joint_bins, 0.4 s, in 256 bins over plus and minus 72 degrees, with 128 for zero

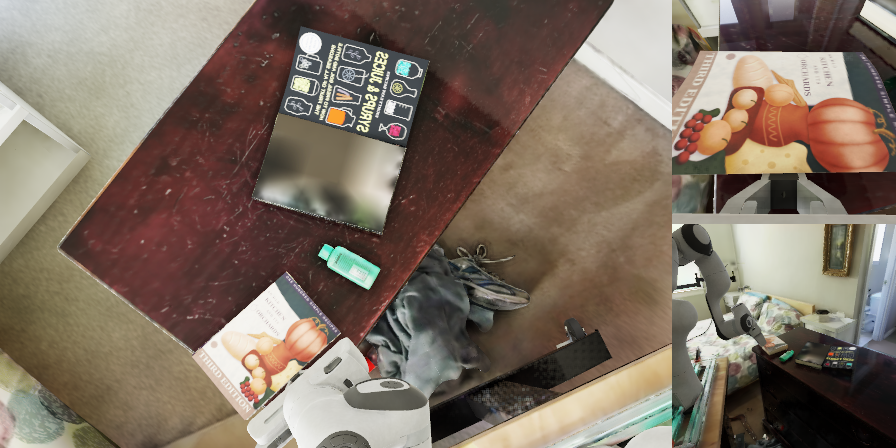R joints 79 38 -30 -145 -14 196 99, 336 350 40, 36 11 -93, 30 -95 0, 0. Camera 375 269 1340, 12 -5 -99, -41 -91 0

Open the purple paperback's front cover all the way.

123 115 128 130 124 115 122 0
